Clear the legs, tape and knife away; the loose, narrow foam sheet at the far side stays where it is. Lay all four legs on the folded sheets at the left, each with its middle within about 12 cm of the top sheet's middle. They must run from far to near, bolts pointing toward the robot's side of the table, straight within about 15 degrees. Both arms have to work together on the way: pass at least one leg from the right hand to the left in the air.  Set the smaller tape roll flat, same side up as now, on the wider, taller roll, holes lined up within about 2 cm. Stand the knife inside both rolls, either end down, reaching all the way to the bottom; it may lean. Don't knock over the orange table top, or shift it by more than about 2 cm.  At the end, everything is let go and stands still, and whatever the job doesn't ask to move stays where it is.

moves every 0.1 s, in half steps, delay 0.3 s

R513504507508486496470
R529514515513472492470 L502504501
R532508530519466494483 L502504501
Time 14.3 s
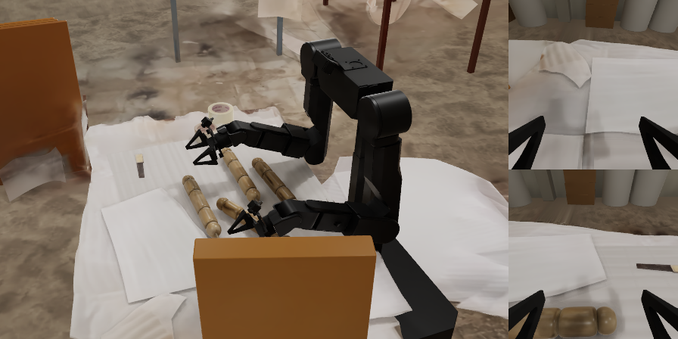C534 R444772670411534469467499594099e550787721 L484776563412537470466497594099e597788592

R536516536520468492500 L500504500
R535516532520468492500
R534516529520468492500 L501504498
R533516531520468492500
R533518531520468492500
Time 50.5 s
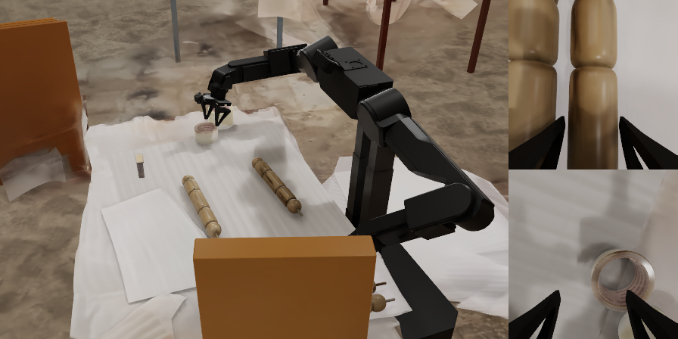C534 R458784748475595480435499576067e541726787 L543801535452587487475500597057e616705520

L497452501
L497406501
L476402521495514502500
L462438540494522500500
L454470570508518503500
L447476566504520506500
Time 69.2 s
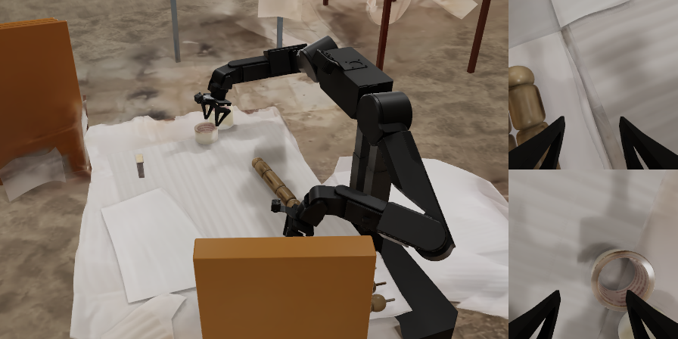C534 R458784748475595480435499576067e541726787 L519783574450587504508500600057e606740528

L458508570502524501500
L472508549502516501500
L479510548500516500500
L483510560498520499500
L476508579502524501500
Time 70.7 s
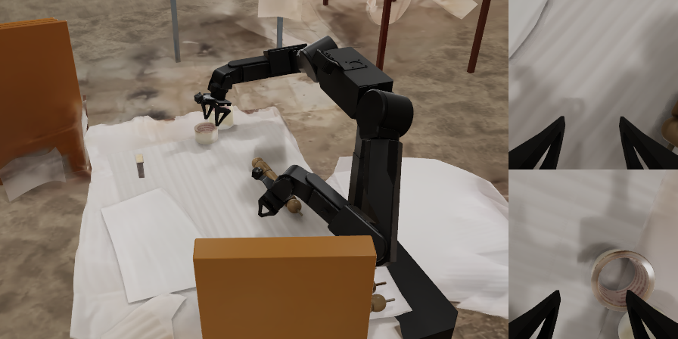C534 R458784748475595480435499576067e541726787 L507786613457586526551500586057e576760542

L503508563498518499500
L506506583501524498500
L503506556500516500500e451500523
L503506550497514501500e452496521
L508508560496520501500
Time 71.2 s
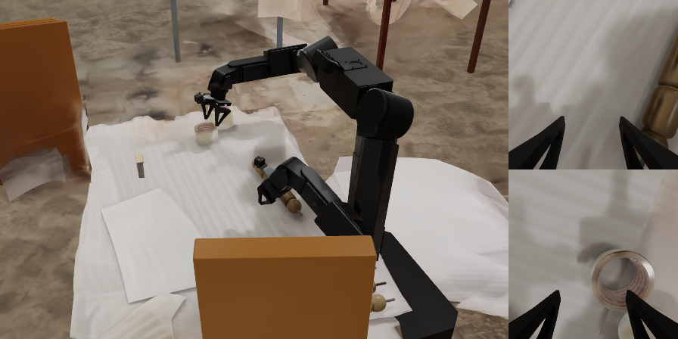C534 R458784748475595480435499576067e541726787 L509787632463586534567499575057e564764549

L512508579500522500500
L509506558500516500500
L508508550498514499500e454496528
L511508559496518501500e446492534
L514506575497522501500
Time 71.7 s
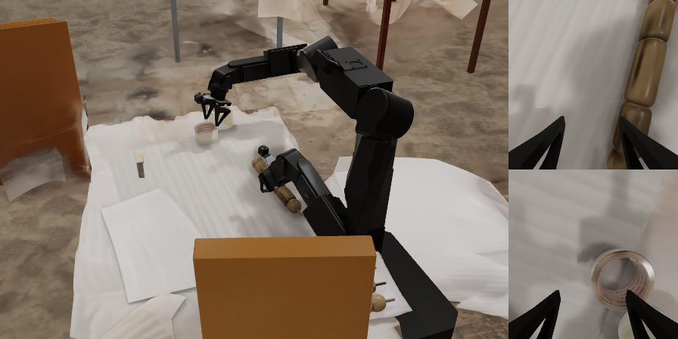C534 R458784748475595480435499576067e541726787 L511788648468586541577498564057e554766557

L513506560500516500500
L510510542498512499500
L509510535498512499500e462488523
L507506539498512499500e457484525
L504504529496510501500
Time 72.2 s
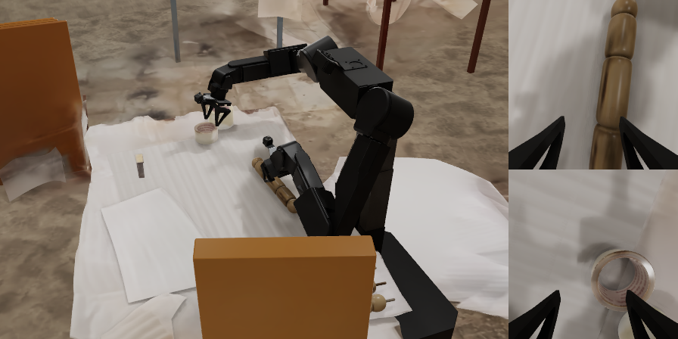C534 R458784748475595480435499576067e541726787 L514788660473586544584499554057e546767565

L506506525498508499500
L507508522498508499500
L507506517e473484511
L506506519498506499500e468480512
L504502518497508501500
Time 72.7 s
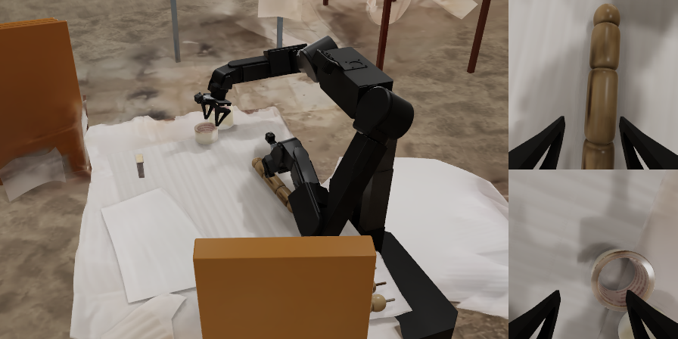C534 R458784748475595480435499576067e541726787 L516789668476586545588500547057e539765571

L505504517
L506506513498504499500
L502506507e482488504
L501508503e485486501
L499504502
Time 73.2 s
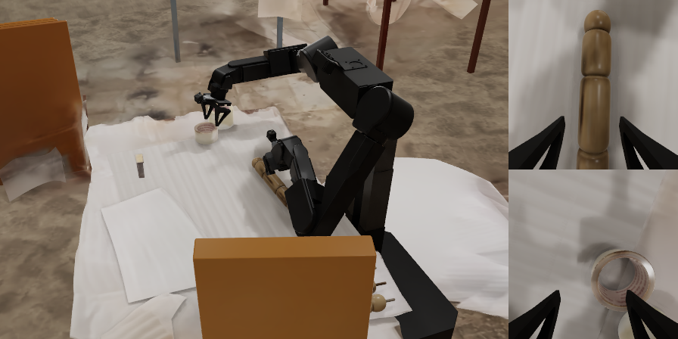C534 R458784748475595480435499576067e541726787 L517789671477586546590500544057e536764573

L501504503
L501504503
hold
hold
hold
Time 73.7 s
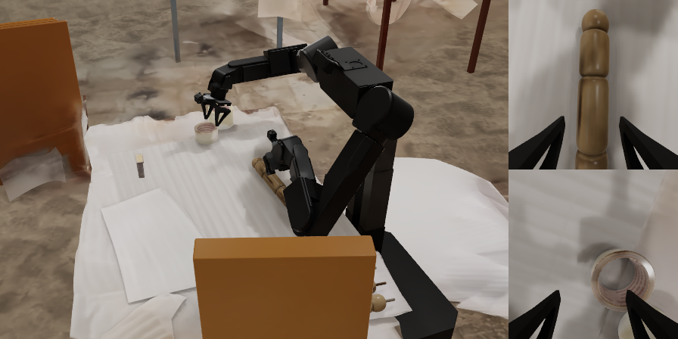C534 R458784748475595480435499576067e541726787 L517790672478586546590500543057e534762573

hold
hold
L500522500500502500513
L500540500501502498513
L501552492497500497508
L501536490
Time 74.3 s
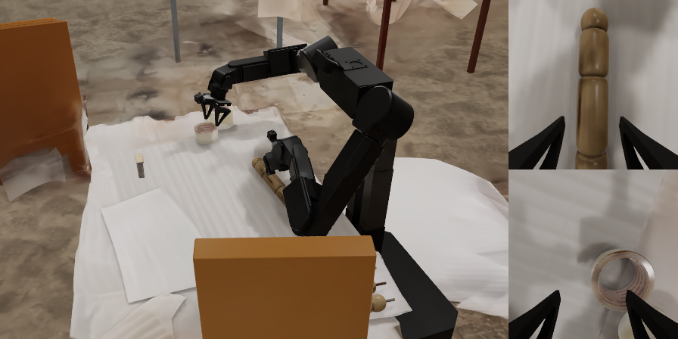C534 R458784748475595480435499576067e541726787 L517790672478586546590500543060e533762574

L505530493
L506530494
L506534489
L506532489
L505528487
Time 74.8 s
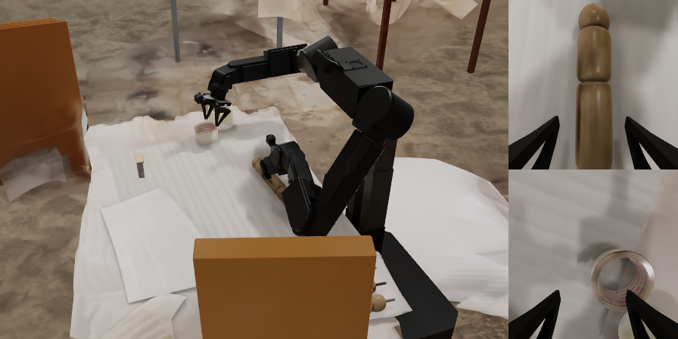C534 R458784748475595480435499576067e541726787 L516796674478585547591501541069e533762574

L506528489
L508528490
L506526489
L506520489
L504514489
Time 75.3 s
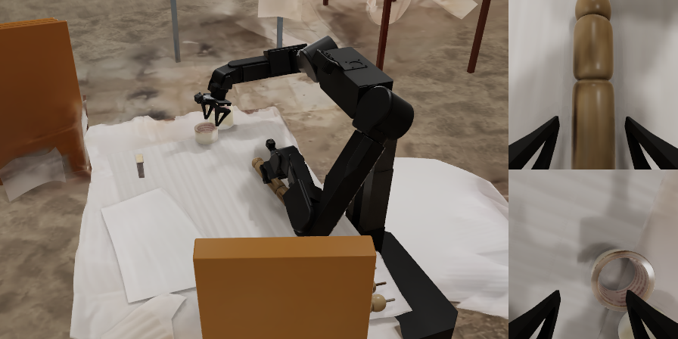C534 R458784748475595480435499576067e541726787 L516800674479586547591500541069e535763574

L504512489
L506510489
L506510489
L505508493
L501502496
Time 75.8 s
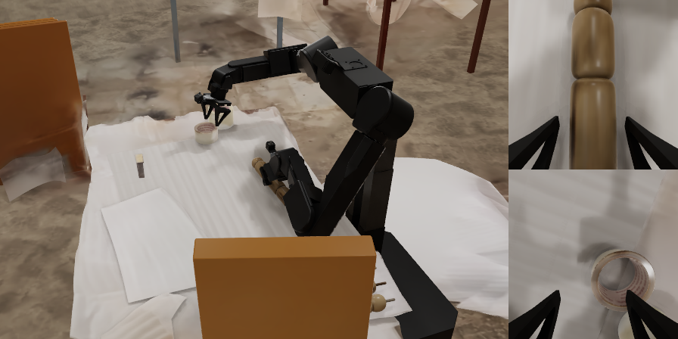C534 R458784748475595480435499576067e541726787 L516802674479586547591500541069e535764574

hold
hold
hold
hold
L500500500500500500460
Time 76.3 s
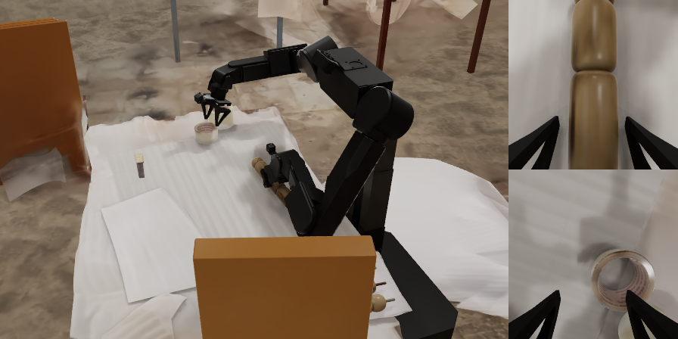C534 R458784748475595480435499576067e541726787 L516803673479586546591500542069e536764573

L500500500500500500460
L500500500500500500460
L500500500500500500460
L500500500500500500460
L500500500500500500460
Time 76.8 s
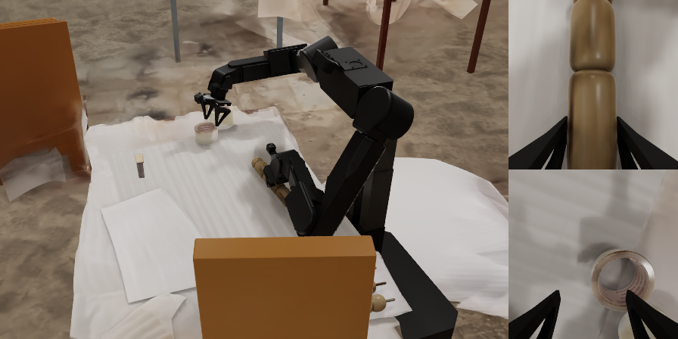C534 R458784748475595480435499576067e541726787 L517803673479586546591500542048e536764573

L496454492500498500490
L495406485500496500490
L481392457505486504490
L457392431512478508490
L460432416506476506490
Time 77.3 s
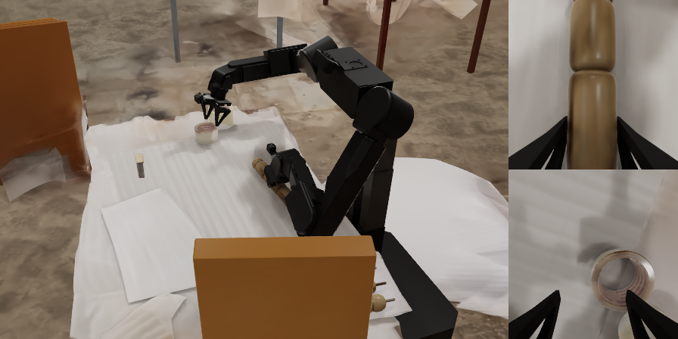C534 R458784748475595480435499576067e541726787 L518802671481588543590499543048e537764572

L467458425502478505490
L473464439505482504490
L477466462505488504490e498468463
L476470460504486506490e498466463
L471474445502484507490
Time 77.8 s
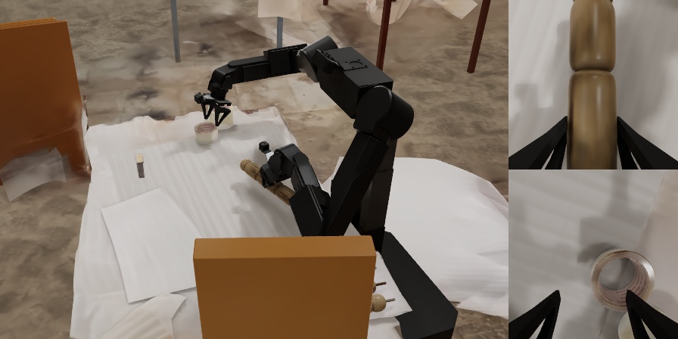C534 R458784748475595480435499576067e541726787 L512789652473588538580499560048e540758559

L476482432501482503490
L478480454503486503490
L479474457504486506490
L480476448505482504490
L479478433505478504490
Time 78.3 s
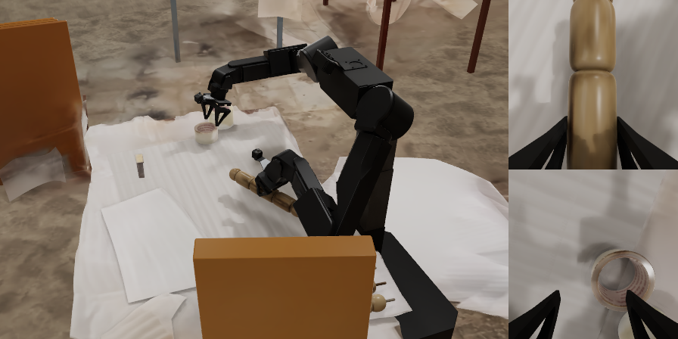C534 R458784748475595480435499576067e541726787 L506788638467588533570500571048e545753549

L484484450503484503490
L491482454503484503490
L497482450505480504490e532482471
L497478437505476504490
L498482453501484503490
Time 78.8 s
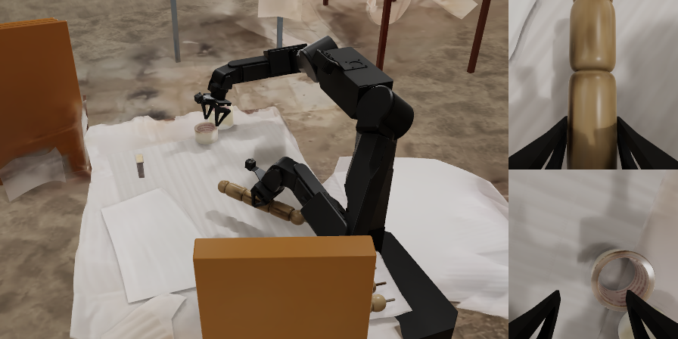C534 R458784748475595480435499576067e541726787 L502786623460588527558501582048e552748540

L501482460503484503490
L508482454505480504490
L511480445505478504490
L520484431501474503490
L524480439502474505490
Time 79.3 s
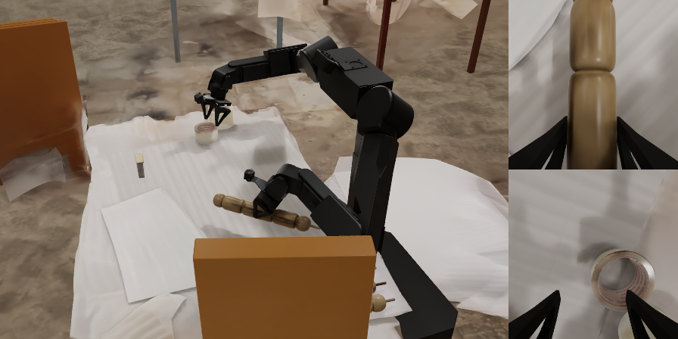C534 R458784748475595480435499576067e541726787 L502786610456587520542501591048e561745534

L529480449505478504490
L533480448502476505490e566490483
L538482448502476505490e569492486
L546484455503478503490
L525480471502486505490
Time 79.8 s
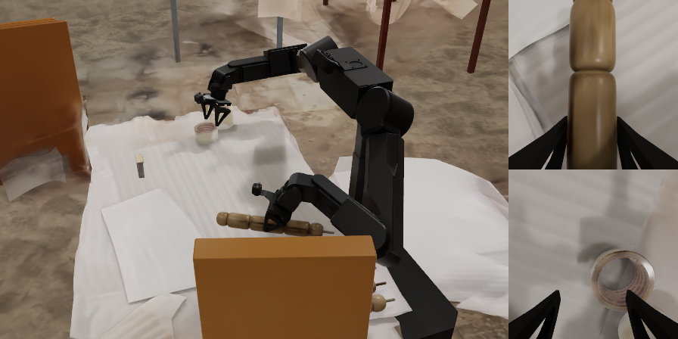C534 R458784748475595480435499576067e541726787 L508786594453588510522501598048e573742528

L524484475502486505490
L532486465504480506490
L549492452503476503490
L536492466499486502490
L526498475501488503490
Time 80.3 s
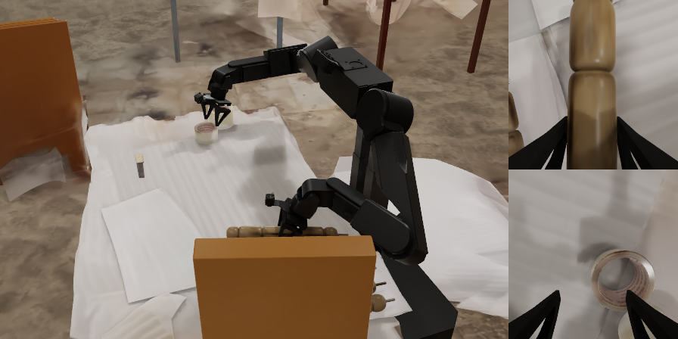C534 R458784748475595480435499576067e541726787 L518786582451587500501500600048e588739525

L528506470504482506490e551490501
L543516458501478503490e561486503
L533512467500484500490
L510516483501492503490
L494520487500494506490
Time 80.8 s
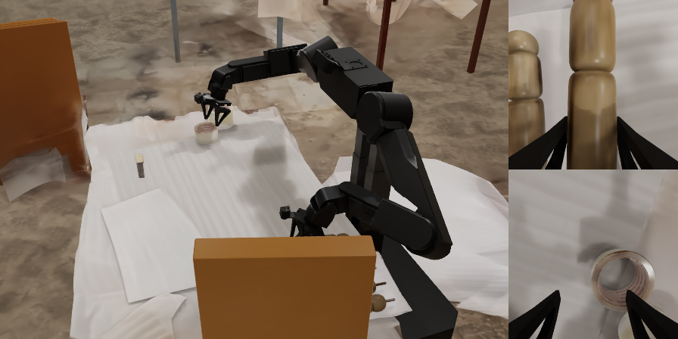C534 R458784748475595480435499576067e541726787 L527788572450586493486500599048e599734524

L500530487
L502528494
L496518494502496501490
L492512497
L492510497
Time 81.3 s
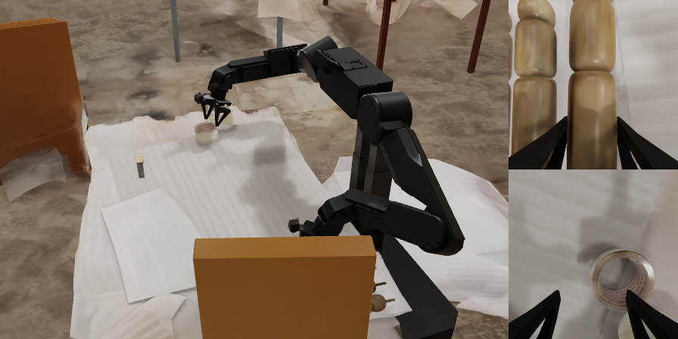C534 R458784748475595480435499576067e541726787 L533795567452587488478501597048e606733525

L493510502
L493510502503496503490e509518510
L491510501502496505490e509520512
L492506506
L490500503
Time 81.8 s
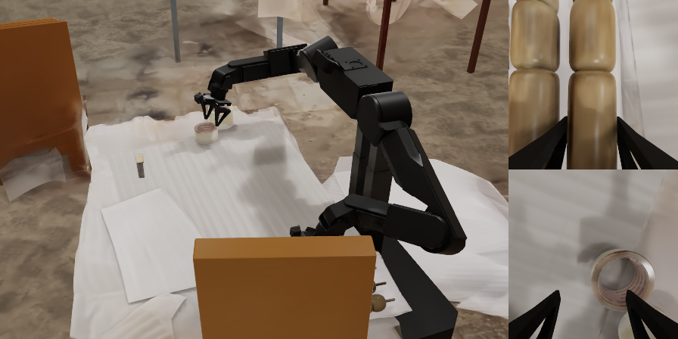C534 R458784748475595480435499576067e541726787 L534799565453587487477502597048e607733525

L490498505
L490498505
L490498505
L490498505
L492496504
L493496502
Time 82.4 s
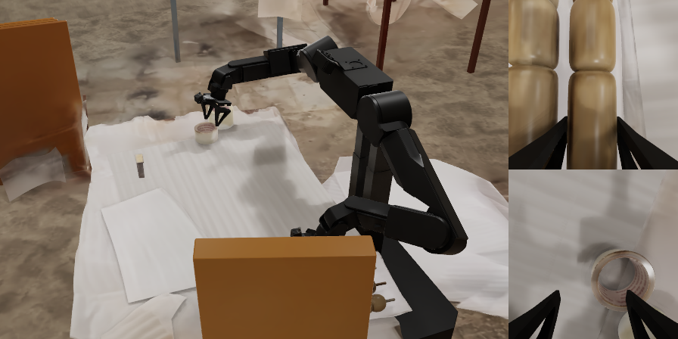C534 R458784748475595480435499576067e541726787 L535801565453587487476501597048e609735526

L496498501
hold
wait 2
R500500500500500500472 L498498499500500500514
R500500500500500500472 L500498500500500500510
R500500500500500500484 L500500500500500500510
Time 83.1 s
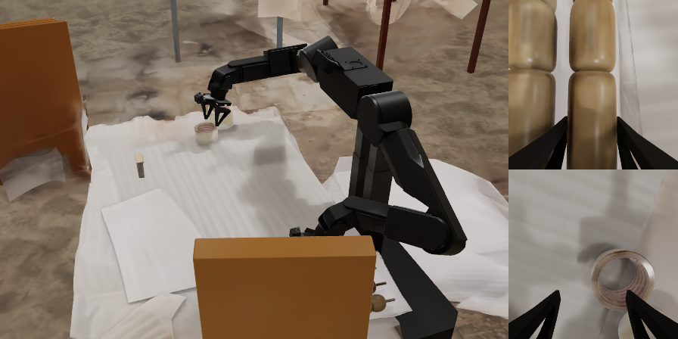C534 R458784748475595480435499576067e541726787 L534801565452587488475500597048e609736526

L504502501
hold
hold
hold
R498520499 L502472501
